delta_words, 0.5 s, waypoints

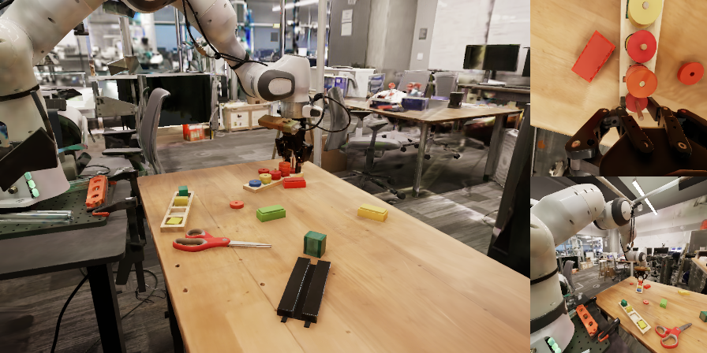R 89 363 1098, 0 100 1, -70 -1 71, 35. Camera 389, 0 34 94, 100 0 0

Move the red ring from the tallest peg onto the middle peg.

R left 16 up 75 near 11 tipaway 0 close 12
